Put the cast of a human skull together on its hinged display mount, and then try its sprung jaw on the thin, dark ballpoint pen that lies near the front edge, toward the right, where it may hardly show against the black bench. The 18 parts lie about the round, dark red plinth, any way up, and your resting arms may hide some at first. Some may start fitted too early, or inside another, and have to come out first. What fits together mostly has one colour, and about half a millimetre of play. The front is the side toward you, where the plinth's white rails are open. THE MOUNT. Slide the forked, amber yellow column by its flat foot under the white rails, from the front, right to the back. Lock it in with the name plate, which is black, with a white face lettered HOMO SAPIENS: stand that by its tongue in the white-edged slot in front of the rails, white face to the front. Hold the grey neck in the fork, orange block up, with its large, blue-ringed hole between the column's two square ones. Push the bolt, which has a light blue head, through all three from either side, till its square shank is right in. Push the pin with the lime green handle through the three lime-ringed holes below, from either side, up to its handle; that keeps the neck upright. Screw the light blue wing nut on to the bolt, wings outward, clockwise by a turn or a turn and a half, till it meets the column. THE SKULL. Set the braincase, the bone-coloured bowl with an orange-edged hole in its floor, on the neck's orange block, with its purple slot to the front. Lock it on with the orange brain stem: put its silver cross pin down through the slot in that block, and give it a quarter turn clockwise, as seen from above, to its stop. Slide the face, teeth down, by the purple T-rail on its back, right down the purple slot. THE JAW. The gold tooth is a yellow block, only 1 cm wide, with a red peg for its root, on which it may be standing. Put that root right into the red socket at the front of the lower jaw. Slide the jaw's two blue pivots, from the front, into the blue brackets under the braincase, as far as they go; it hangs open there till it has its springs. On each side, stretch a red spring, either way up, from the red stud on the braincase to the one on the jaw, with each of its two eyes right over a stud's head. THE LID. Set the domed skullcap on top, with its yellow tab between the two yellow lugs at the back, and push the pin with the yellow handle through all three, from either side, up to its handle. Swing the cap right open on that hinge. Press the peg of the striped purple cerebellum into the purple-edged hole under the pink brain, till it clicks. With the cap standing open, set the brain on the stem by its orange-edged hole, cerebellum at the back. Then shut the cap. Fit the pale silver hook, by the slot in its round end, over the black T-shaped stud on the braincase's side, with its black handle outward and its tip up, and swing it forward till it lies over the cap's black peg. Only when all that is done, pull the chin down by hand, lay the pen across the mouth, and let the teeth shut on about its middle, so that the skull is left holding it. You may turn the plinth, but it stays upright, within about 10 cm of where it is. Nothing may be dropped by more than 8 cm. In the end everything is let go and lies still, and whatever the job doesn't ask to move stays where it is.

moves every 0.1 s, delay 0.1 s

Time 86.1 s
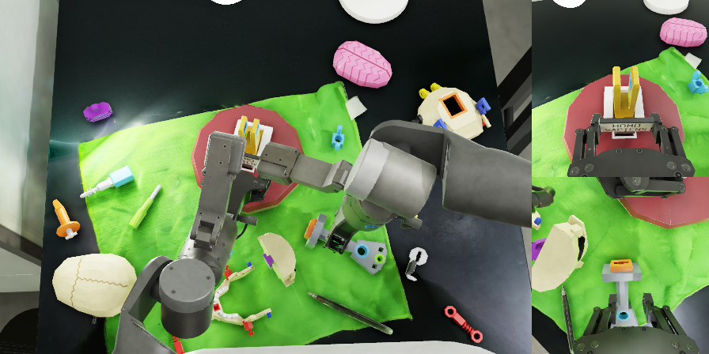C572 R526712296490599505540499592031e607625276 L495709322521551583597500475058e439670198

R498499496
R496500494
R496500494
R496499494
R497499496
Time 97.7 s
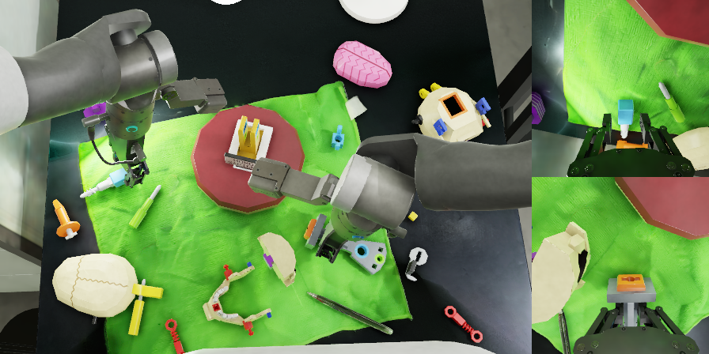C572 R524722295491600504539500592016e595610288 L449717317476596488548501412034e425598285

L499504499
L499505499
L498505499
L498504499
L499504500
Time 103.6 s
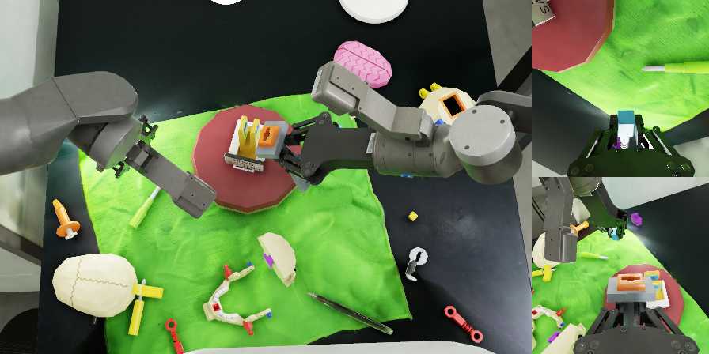C572 R504685316418554520528507596016e619608271 L456711323497597525439518423019e405596273

R496490509503500508490 L503499500501511500490
R497493506502500506490e501510497 L503499499501509500490
R495493506502499507490e500511497 L500499502501509500490
R495490507502499509490 L501499501501511501490e494505494
R495490509503500509490 L500499503502511501490e493507493
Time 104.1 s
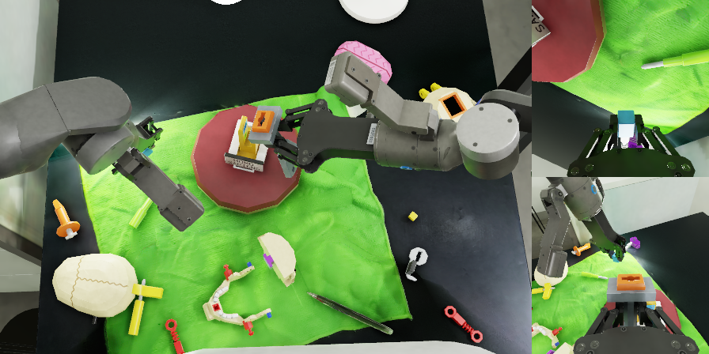C572 R501680320411541521526506596016e619612270 L457710324501596528426520436019e402597271

R495493506502500507490 L502500500501508500490
R495493505502500507490 L503499500501509500490
R494490507503499508490 L503498501501511501490
R494490508504499509490 L501499502501511501490
R495493507503500507490 L501499502501509501490e495506495
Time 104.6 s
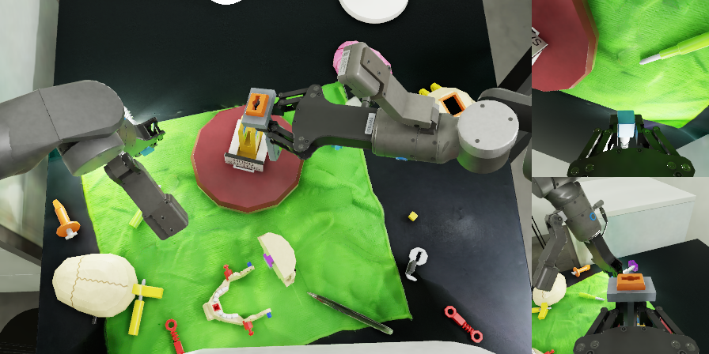C572 R498674323405524522523504597016e617616271 L458709325506595530414520452019e400598269

R495495506502500507490 L500499502501509501490e494507494
R493492507503499509490 L501499502501510500490
R493491508504500510490 L501499503501511501490
R495494507503500507490 L500499502501508501490
R495502507503500507490 L501498503502512501490
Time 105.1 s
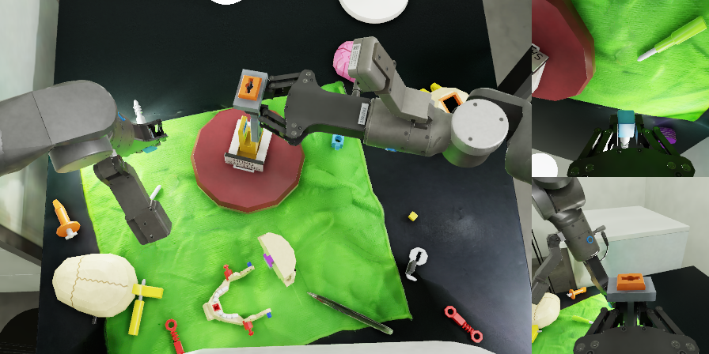C572 R495670327403509522522501597016e613620273 L459709325510595530408520468019e399599268

R494506508504500509490 L502498503502518502490
R496508504501500505490 L501498504502519502490e496503496
R499505502 L502497504502519502490e496505495
Re501504497 L503497504502519501490
Re501504497 L503497504502519502490
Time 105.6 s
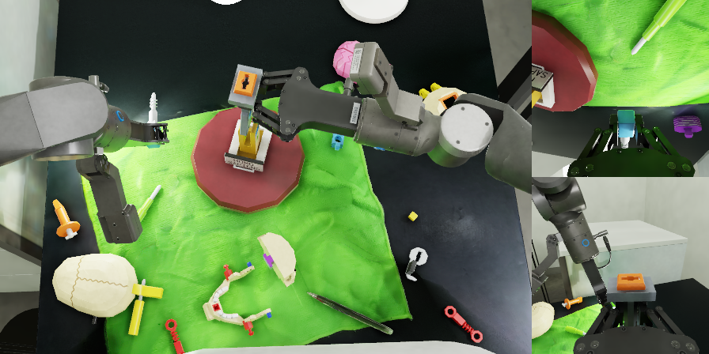C572 R493671329402499522522499598016e609626275 L461708327517594530402519497019e398599267

L501498504502519502490
R502501501 L503498504502519502490e500501500
L501498504502519502490e500503500
L503497504502519501490
L502497504502519502490
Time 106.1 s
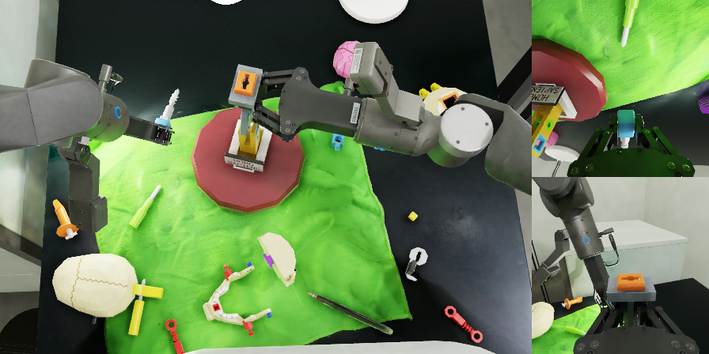C572 R493671329402499522522499598016e609627274 L464706328526593525408516537019e398598267

L502497504502519502490
L502497504502519502490
L501498504502519503490
L501498504502519503490e504501504
L501498504502519503490e503502504
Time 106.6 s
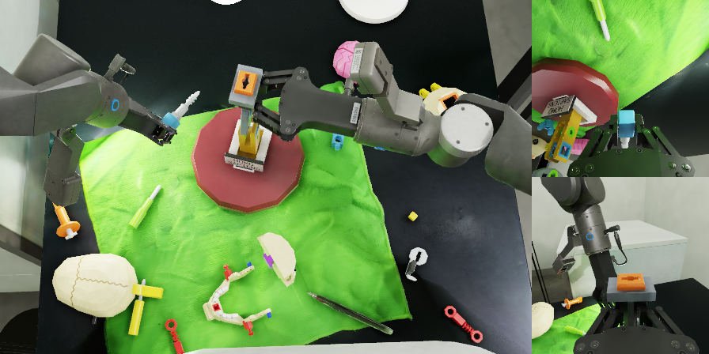C572 R493671329402499522522499598016e609627274 L466704330531593518427511568019e401596270

L503497504502518501490
L503497504502519502490
L501497504502519503490
L501497504502519503490
L501497505502519503490e507500506
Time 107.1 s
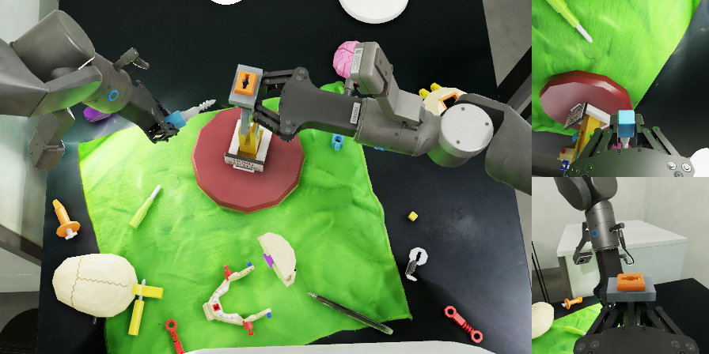C572 R493671329402499522522499598016e609627274 L468703330534594511452507587018e404595273

L501497505503519503490e507502506
L505497505502519502490
L504497504502519503490
L502497506502519503490
L502497505502519503490e510501508
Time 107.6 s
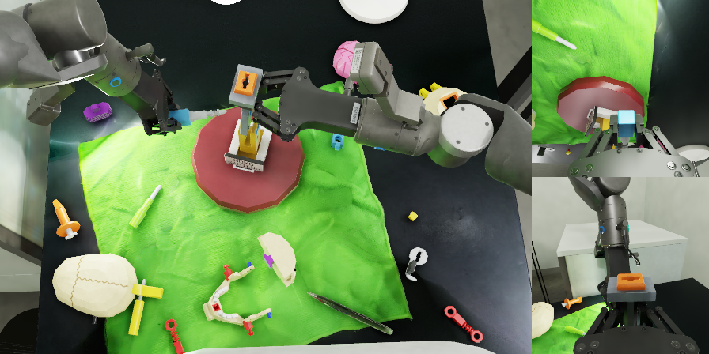C572 R493671329402499522522499598016e609627274 L470701332532595501489502599018e410594277

L500498505502511503490e505503504
L503498504501510502490
L502498503501515503490
L501499504501512503490
L500500503501505502490
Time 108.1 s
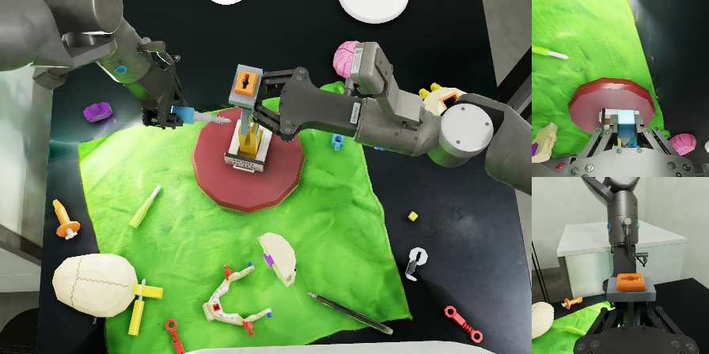C572 R493671329402499522522499598016e609627274 L472700333528596496515500599019e415593280

L501500501
L502500501500501501490
L503500501500502501490
L502500501
L502500500501502501490
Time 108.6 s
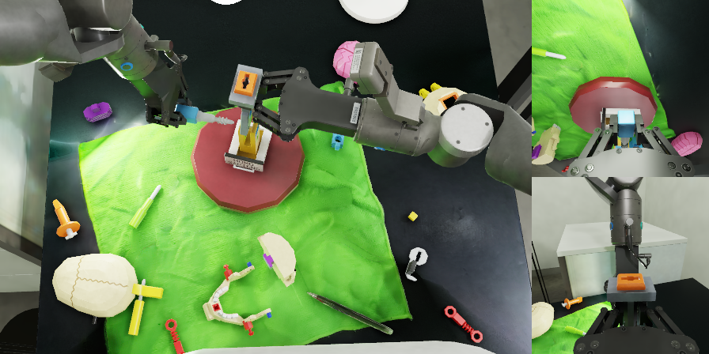C572 R493671329402499522522499598016e609627274 L473700333526596495519500598019e417593281

L503500500
L504500500
L503500501500502501490
L504500501e507495503
L503500501501502501490
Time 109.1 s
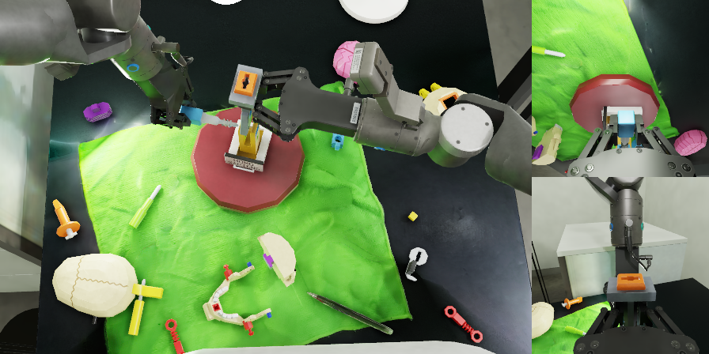C572 R493671329402499522522499598016e609627274 L475700332526596494522500598019e418593282

hold
hold
hold
hold
R500501501
R500502501499501499490
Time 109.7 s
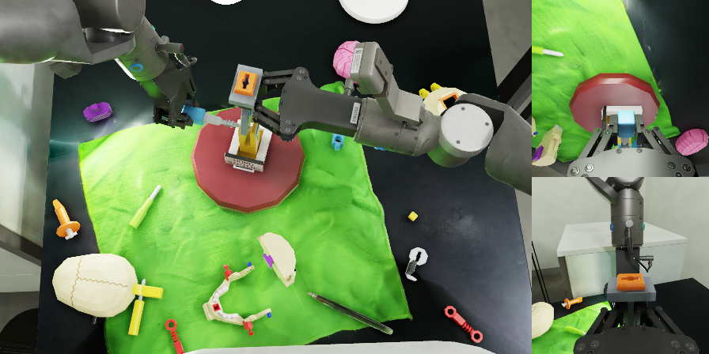C572 R493671329402499522522499598016e609627274 L475700333525597495523499597019e419591282

R500502500
R499501499
R500502499
R500502499
R499503499
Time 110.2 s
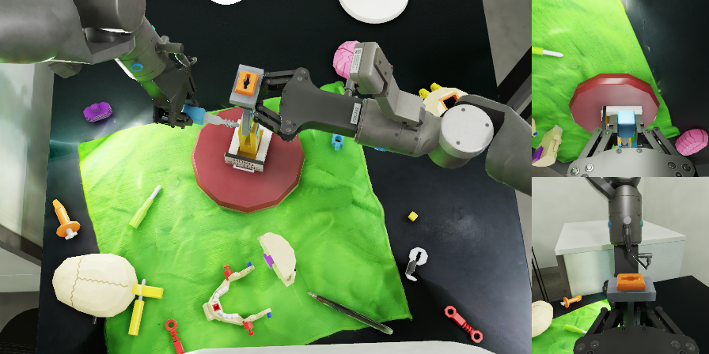C572 R493672329403500523523500597016e609627274 L475700333525597495523499597019e419591282

R499503500
R499507499
R499511499
R499509498
R499508499
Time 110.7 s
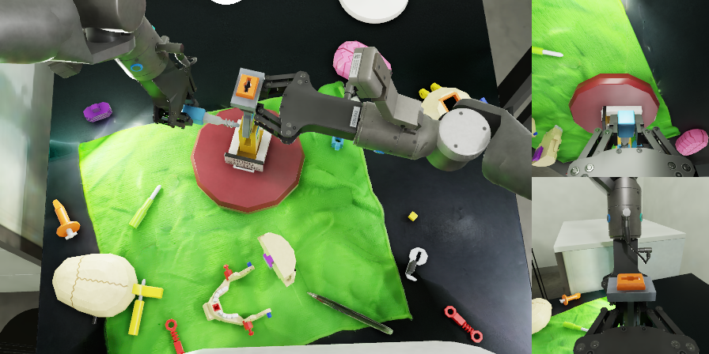C572 R493675330403500523523500597016e608629274 L475700333525597495523499597019e419591282

R499509499
R499510499
R499509498
R499508499
R499508499
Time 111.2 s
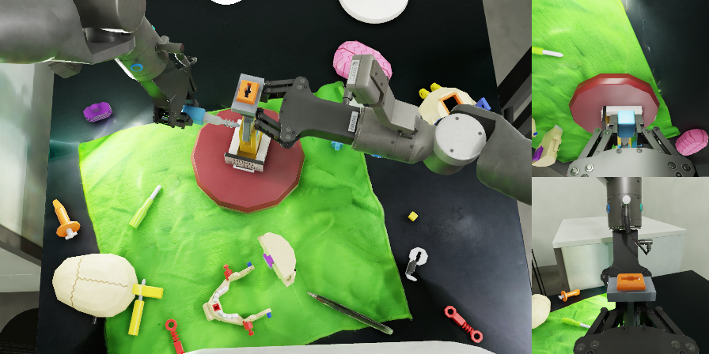C572 R493679330403500523523500597016e606631274 L475700333525597495523499597019e419591282

R499507499
R499507499
R499506498
R499506498
R499505499e498507497
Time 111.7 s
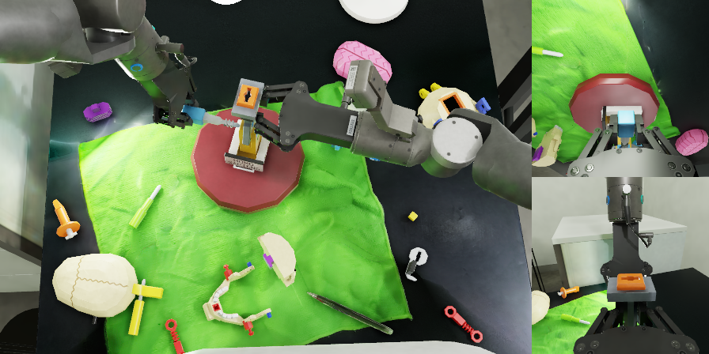C572 R493682330403500523523500597016e605632274 L475700333525597495523499597019e419591282

R499505499e498507497
R499505500
R499505500
R499504499
R499504499
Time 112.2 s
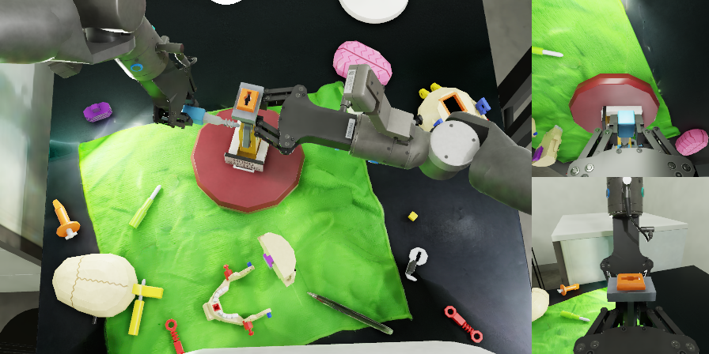C572 R493684329403500523523500597016e604634273 L475700333525597495523499597019e419591282

R499505499
R499505499
R499504499
R499504499
R499502499
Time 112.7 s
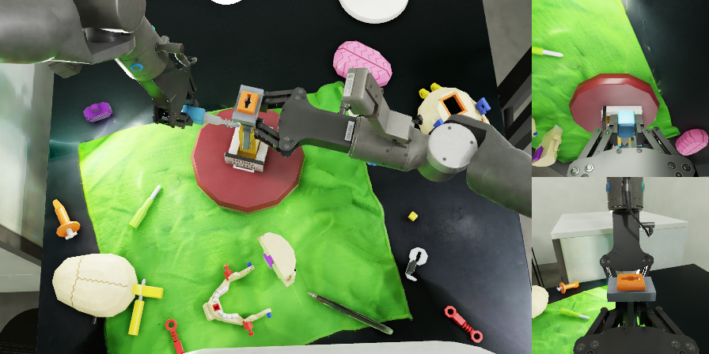C572 R493686329403500523523500597016e603635273 L475700333525597495523499597019e419591282

hold
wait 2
L499499500498500500490
R500500499 L497499500497499500490
L498499501
L501500499
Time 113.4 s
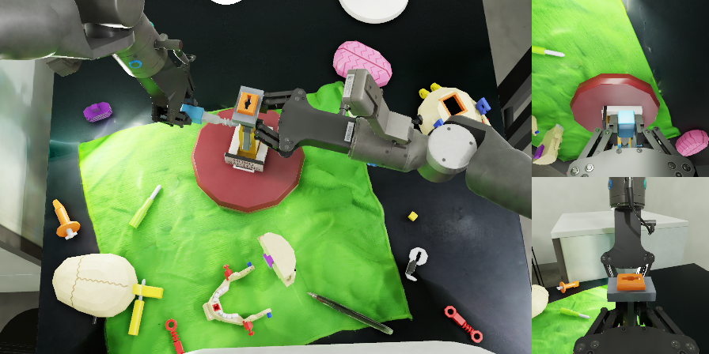C572 R493686329403500523523500597016e603636273 L475700333525597493523501597019e420592282

L502500498
L503500498
L503500499
L504500499
L504499499
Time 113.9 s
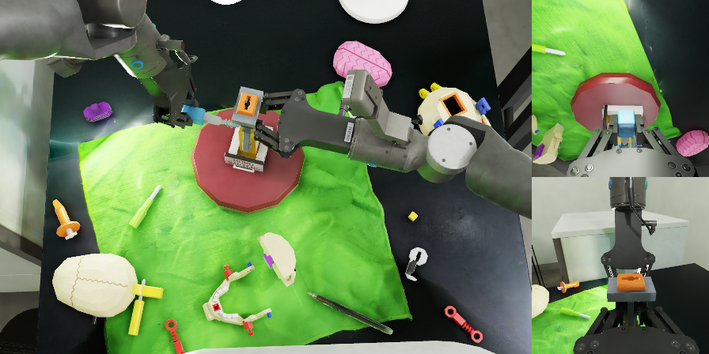C572 R493686329403500523523500597016e603636273 L476700332524597493523502597019e420592283

L505498499
L505499498
L505499498
L505500499
L505500499
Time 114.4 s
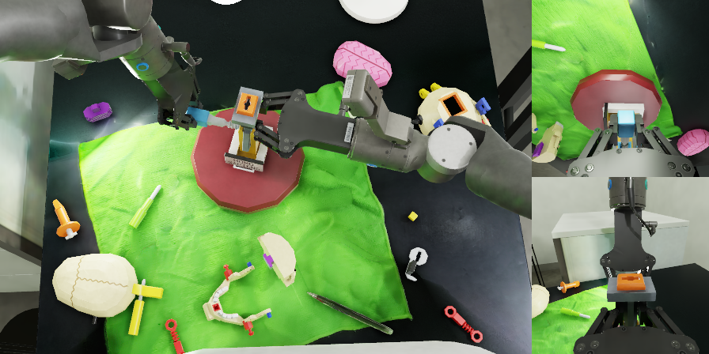C572 R493686329403500523523500597016e603636273 L477700332524597493522502597019e421592283

L505500500
L505500500
L504500500
L503499500
L504499500
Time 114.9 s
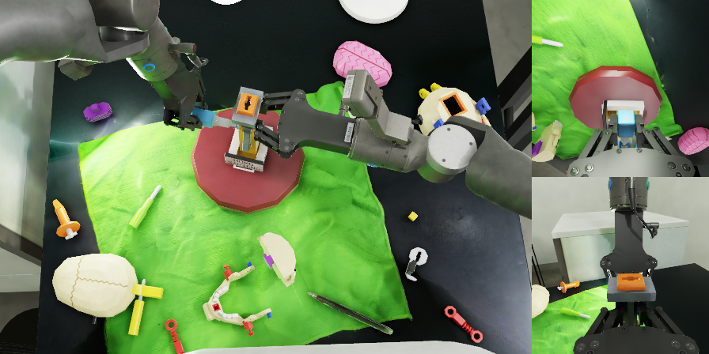C572 R493686329403500523523500597016e603636273 L479700332524597493523502597019e422592283

L504499500
L504499499
L504499499
L504499499
L505499498
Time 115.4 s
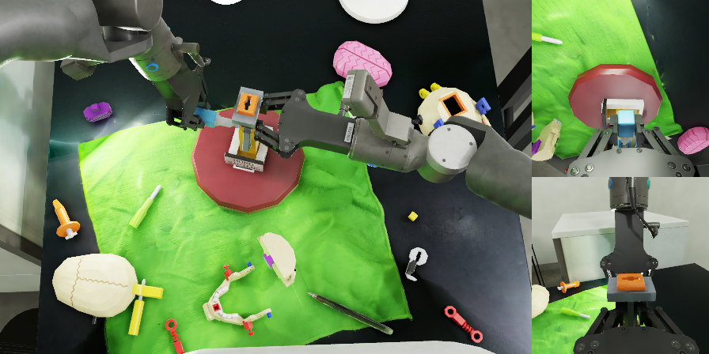C572 R493686329403500523523500597016e603636273 L480700332524597493522502597019e422592284

L506500498
L506500498
L508500498
L509500498
L509500498
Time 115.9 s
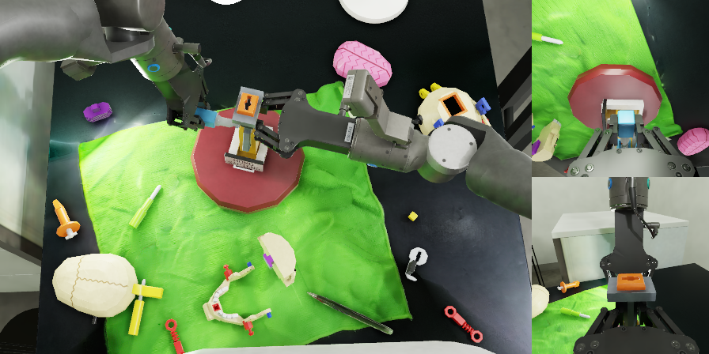C572 R493686329403500523523500597016e603636273 L480700332523597493522502598019e422592284

L509499498
L509499498
L509499498
L509499498
L509499498
L509499498
L509499498
L509499498
L509499498
L509499498
L509499498
L509499498
L509499498
L507499498500501499490
L506499499
L504498499500501500490
L503498499
L502499499500501501490
L500499500
L499499500500500501490
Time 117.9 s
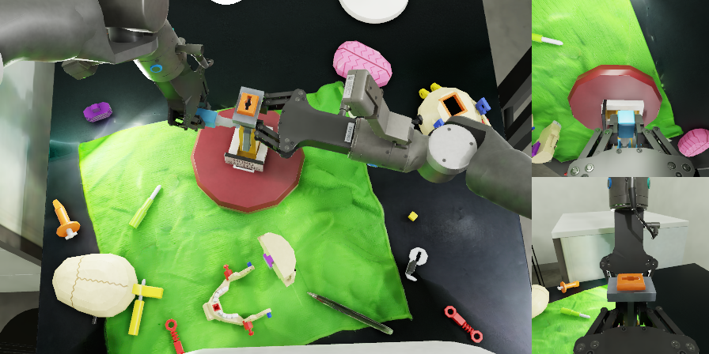C572 R493686329403500523523500597016e603636273 L480700332522597494522501597019e423591284

L497499500
L496500500500500502490
L497500500
hold
hold
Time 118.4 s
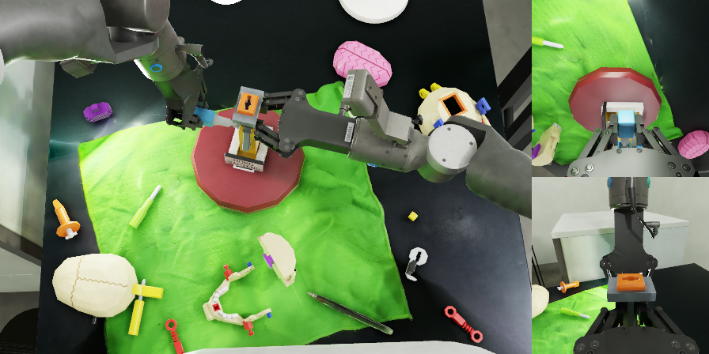C572 R493686329403500523523500597016e603636273 L479700332520598494522501597019e423591284

hold
L499500500499500500490
L499500500499500499490
L500500500
L501501499
L502500499
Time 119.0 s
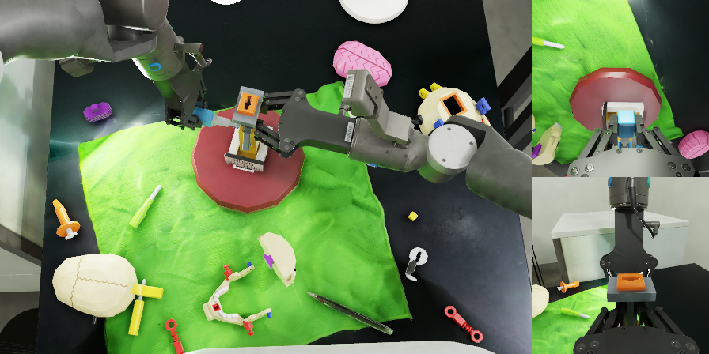C572 R493686329403500523523500597016e603636273 L479700332520598493523502597019e423591284

L503500499
L504499499
L505500499
L505500499
L504500499
L504500500
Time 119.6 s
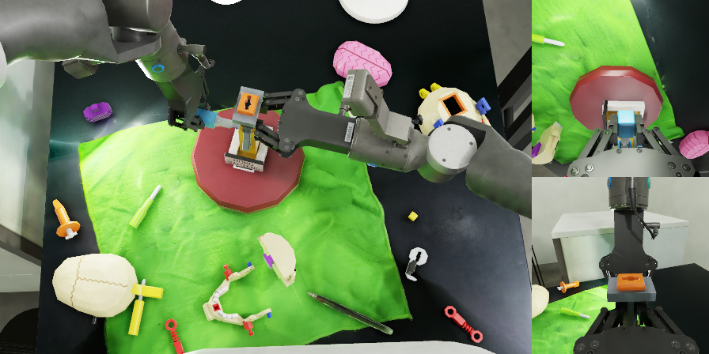C572 R493686329403500523523500597016e603636273 L479700331520598493522502597019e424591284

L505500500
L506500500
L507499500
L507499499
L508499499
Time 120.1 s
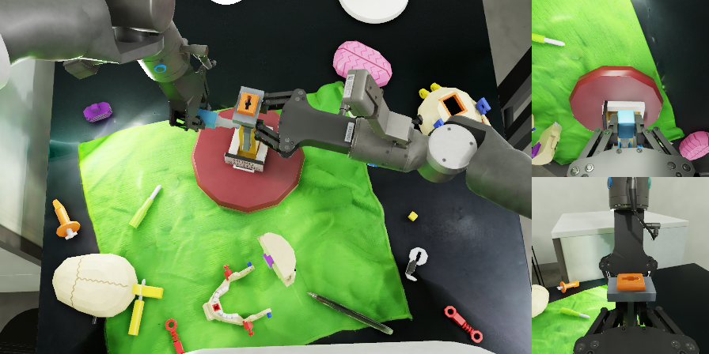C572 R493686329403500523523500597016e603636273 L480700331519598493522502598019e424591284

L509499499
L510499498
L510499498
L510499499
L510499499
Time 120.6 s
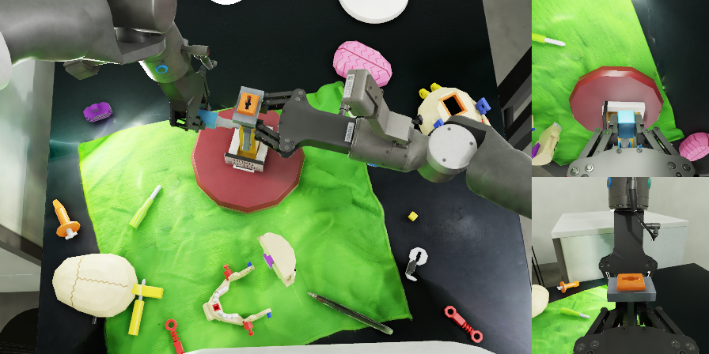C572 R493686329403500523523500597016e603636273 L480700331519598493522502598019e424591284

L510499499
L504499499
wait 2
L502499500
L503499499
L504499499
L505500499
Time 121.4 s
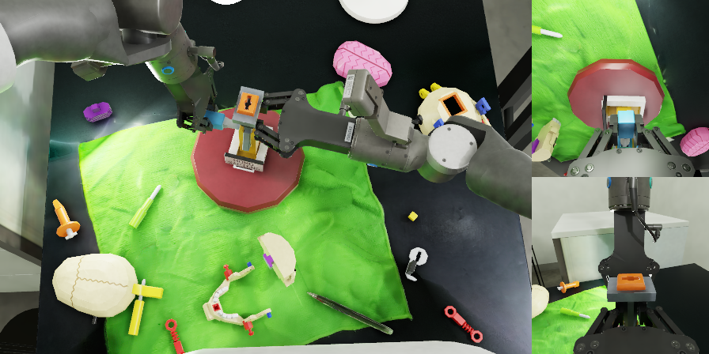C572 R493686329403500523523500597016e603636273 L482700331520598493522502597019e425591285

L505500499
L505500499
L505500499
L506499500
L505499500
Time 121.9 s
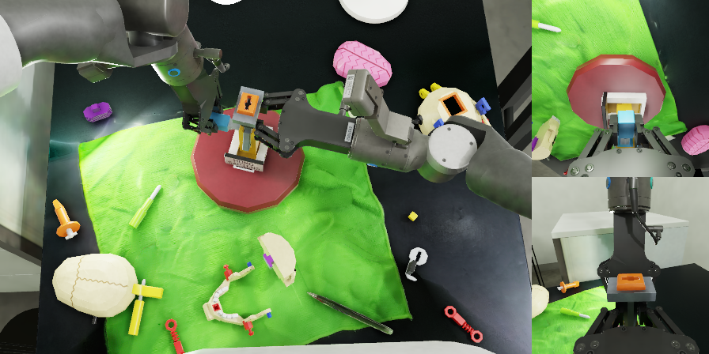C572 R493686329403500523523500597016e603636273 L484700330521598493523502597019e426591285

L504499500
L503499500
L502499500
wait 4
L503499500
L504499500
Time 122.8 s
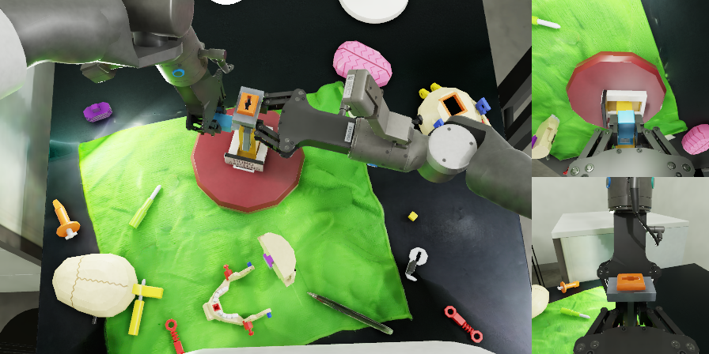C572 R493686329403500523523500597016e603636273 L485700330520598493522502597019e426591285

L505499499
L505500499
L505500499
L504500499
L504500500
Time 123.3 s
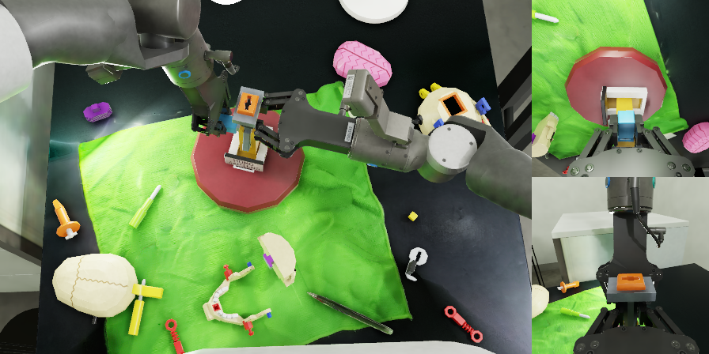C572 R493686329403500523523500597016e603636273 L487700329520598493522502597019e427591286

L504500500
L505499499
L506499499
L504500499
L503500500
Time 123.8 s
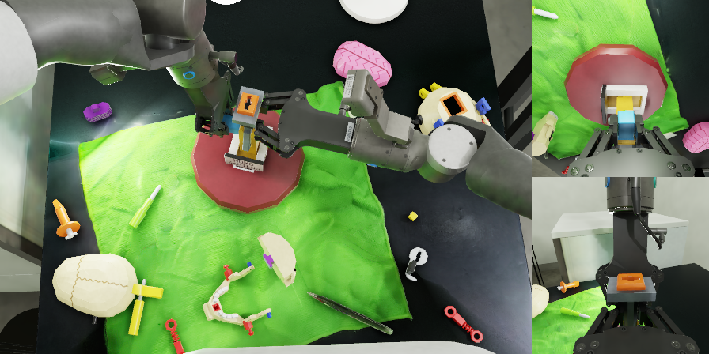C572 R493686329403500523523500597016e603636273 L488700329520598493522502597019e428591286

L503499500
L503499499
L503500499
L503500500
L503499500
L503499499
L503500499
L503500499
L503499500
L503499500
L503500499
R500500500500500500514 L502500500500500500514
R500500500500500500512 L500499500500500500511
R506500499500500500510 L498494501500500500508
R511500498 L491490502
R516501498 L491487501
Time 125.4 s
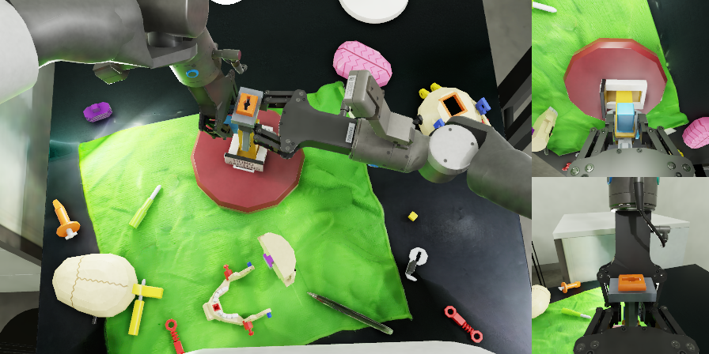C572 R494686329403500522522500597026e604635273 L489698329521598493523502597028e428591286

R510502499 L493492501
R510503498500500498500 L492493500499498500500
R513503498501499498500 L490491499498496500500
R517503499502499497500 L489489500499495499500
R513502500 L491492500499496500500
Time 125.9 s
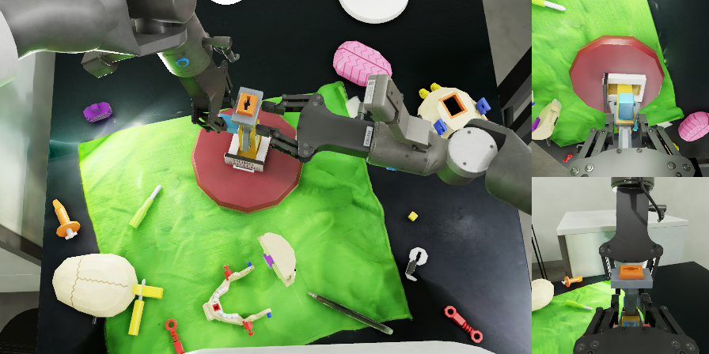C572 R499686327402501522522499598026e607634271 L488693329522597492521503598028e426588284

R511505500505495493500 L491498498497491497495
R510508500508490489500 L491502495495485494495
R512509506510490487500e501491505 L488506494494482493500
R511510505510491486500e500491505 L489507493494482493500
R510508506510491487505 L490507493494482494500
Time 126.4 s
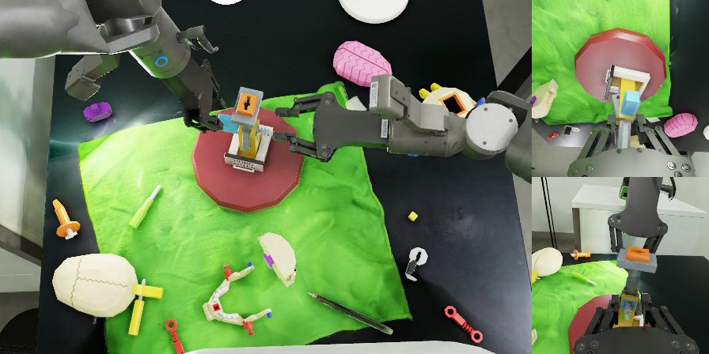C572 R505690326402516509507485599026e608630273 L486691328534594492499509600024e417590281

R510507506510490487505 L490506492493482494500
R509509505510490487500 L490506492493482493500
R509508505510490487500 L489507493493482493500
R509509505510490486500 L489507492492483493500
R509508505510490487500 L490507492492483494500
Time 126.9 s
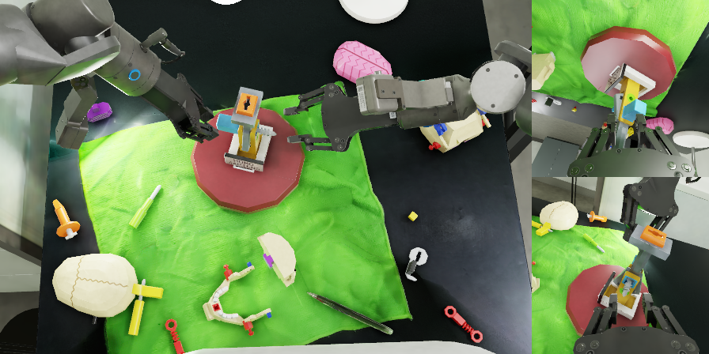C572 R509694327408538496483469594030e607624277 L483693325549587494470523593024e407596275

R509508504509490487500e495492506 L490507492493482494500e479518481
R509509504509490487500e495493506 L490507491493483494500e480519480
R508506505510489487500 L491507491492483493500
R508506506510489487500 L491507491492483493500
R509508505509490487500 L490508491492483494500
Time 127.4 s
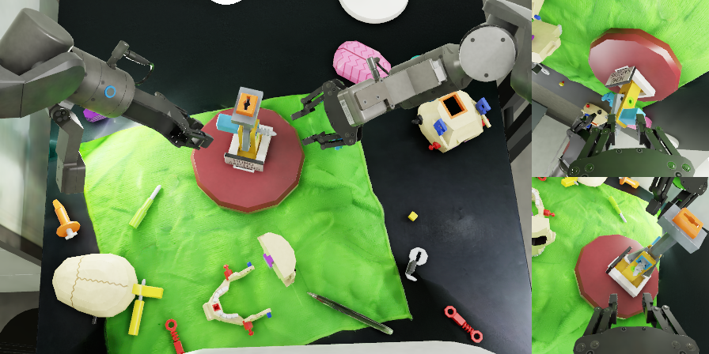C572 R513698328422561486456462582030e604618281 L481694322561579501448539576024e398603266

R509509504509489487500 L490508490492483494500
R509508504509489487500 L491508490492483494500
R509507505509489487500 L491507491492483493500
R509508504509489487500 L491507491492483493500
R508508503509488487500e491496505 L491508491492483494500
